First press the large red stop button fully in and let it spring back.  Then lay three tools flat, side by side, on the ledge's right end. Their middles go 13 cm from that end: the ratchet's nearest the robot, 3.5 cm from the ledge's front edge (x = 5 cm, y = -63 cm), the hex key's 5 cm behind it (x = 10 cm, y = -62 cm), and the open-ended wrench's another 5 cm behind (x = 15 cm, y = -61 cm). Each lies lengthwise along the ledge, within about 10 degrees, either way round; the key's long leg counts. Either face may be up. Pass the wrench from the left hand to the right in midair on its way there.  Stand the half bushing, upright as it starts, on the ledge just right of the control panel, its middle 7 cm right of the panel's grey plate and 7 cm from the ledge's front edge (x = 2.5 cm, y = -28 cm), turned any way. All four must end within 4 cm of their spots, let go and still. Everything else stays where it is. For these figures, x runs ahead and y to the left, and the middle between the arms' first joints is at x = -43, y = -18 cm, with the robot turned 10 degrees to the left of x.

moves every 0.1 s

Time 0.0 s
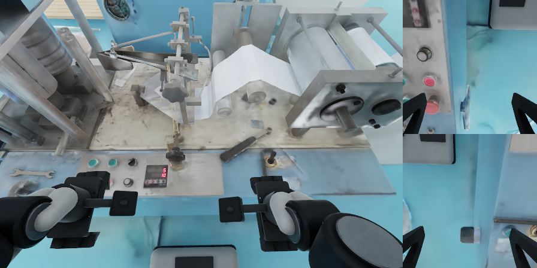C560 R537614263500600501498499600089e592526211 L444611265498600503502503400090e392525207

R501503512500497500500 L493504505500500500492
R501507522499495500500 L486507510500500500492
R502511541500491500493 L475512518500500500473
R499514550499486500493 L468514522499500500478
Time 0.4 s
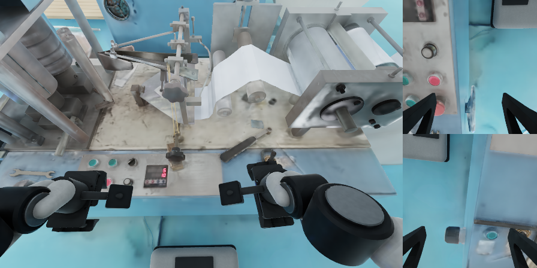C560 R538617275500600502488498599084e590529216 L438615270499600503501503400063e392525207

R499516557499483500482 L460518523498499500460
R496518556499481500486 L459519524499499500470e500502503
R497518556499481500480 L457519523499499500463e501504505
R497516556498481501487 L462516525499500499481
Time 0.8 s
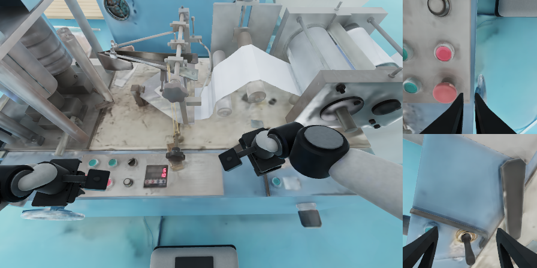C560 R539622301500600503462497593057e583538227 L420622279499600501502501400006e391527208

R498515551498484501490 L472515523499501499489
R498516544498486500500 L476517517
R495519527497490500500 L487516510
R494519515498494500500 L492512507
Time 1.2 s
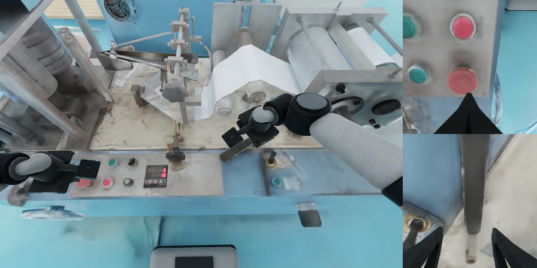C560 R540627319500600503448497585051e573546237 L412628286499600500501500400000e392531211

R494513503498497500500 L498506504
R494506499 L499501502
R499503498 L500499502
R500502498 L500499502
R500502498 L500499502
R500502498 L500499502
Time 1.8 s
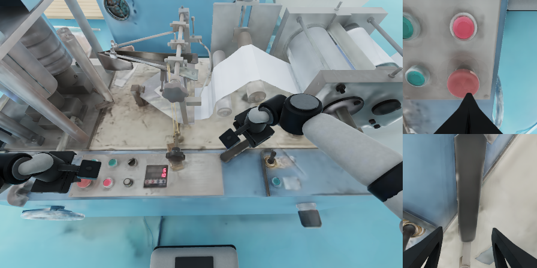C560 R539629320500600502446498584051e571548239 L412629286500600500501500400000e392532212

R500502498 L499499502
R499502498
hold
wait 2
L501502502
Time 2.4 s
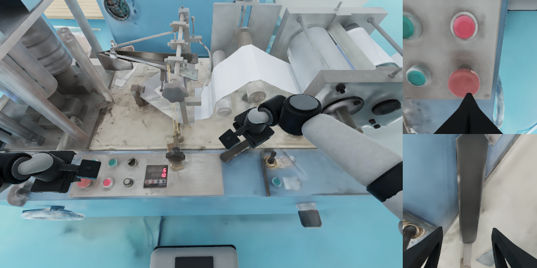C560 R539629319500600502446498584051e571548239 L411629286499600500501500400000e392533212

L501504503
L502503502
L502505501
L502506502
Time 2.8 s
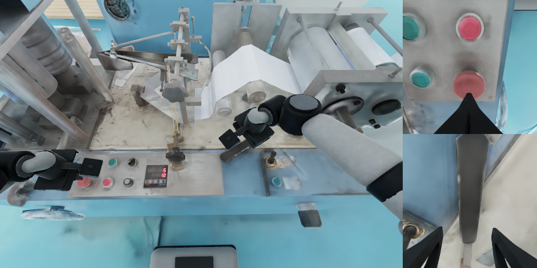C560 R539629319500600502446498584051e571548239 L412630288499600501501501400000e392534213

L502505501
L501505500
L500506499
L500505499
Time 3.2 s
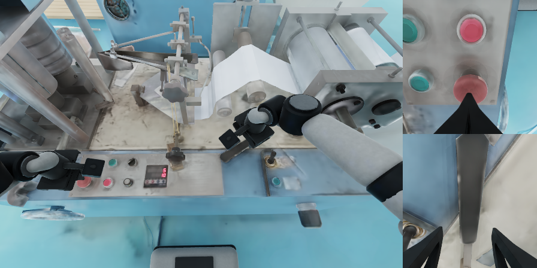C560 R539629319500600502446498584051e571548239 L412632288499600500501500400000e393535214

L501506499
L500506499
L500505499
L501505500
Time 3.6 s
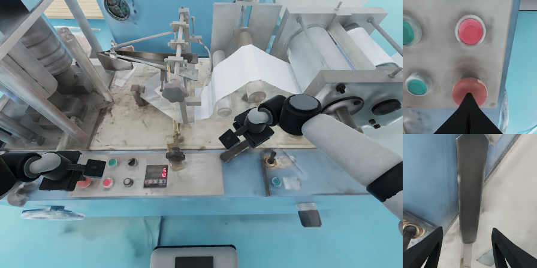C560 R539629319500600502446498584051e571548239 L412634288499600500501500400000e393536214

L501507499
L501506499
L501506499
L501507499
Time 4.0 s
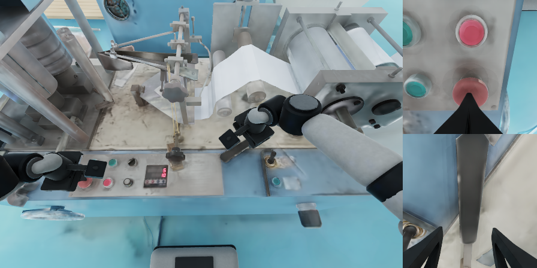C560 R539629319500600502446498584051e571548239 L412635288499600500501500400000e393537214

L500500500
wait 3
R497511500 L500494500
R494521499 L500487500
R494522498 L493484501
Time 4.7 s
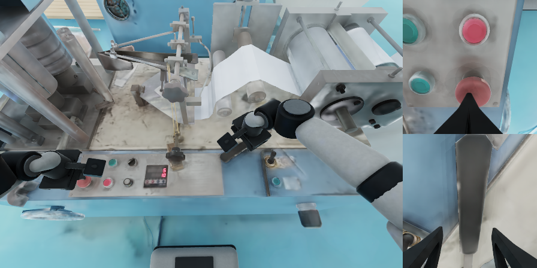C560 R538634318500600500446500584051e570550239 L411632289499600500501500400000e393536214

R496515500 L486484501500500501500
R499510503 L468487502500501504514
R499508503 L454489505500501505507
R498506502501499501486 L437494507500501507514
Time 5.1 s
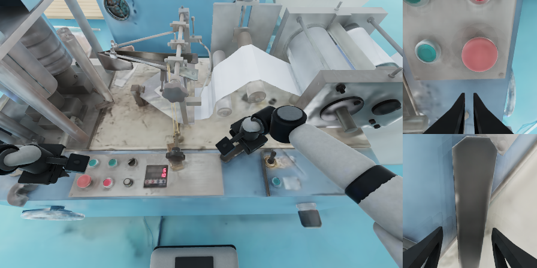C560 R537639318501600500446500584047e568553240 L399627292495600502497502400010e392533213

R499505502501499501486 L432499507499502508508
R500502503502499501460 L434505505499502508517
R499500503502500501464 L437508504499502508512
R501493501501500501472 L448508506499502506510
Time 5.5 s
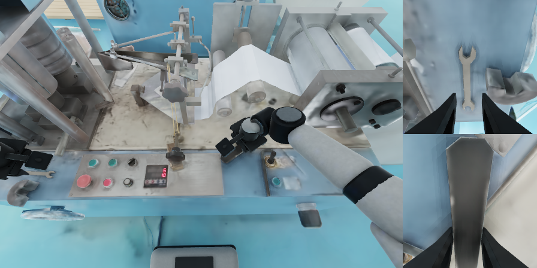C560 R537640318500600500446500584029e568553240 L370627295483599502494501400028e392536214

R502486500501500500472 L453508506499502504505
R505477499501500500472 L469510504499501503500
R508469502 L482513501
R509476505 L496510501
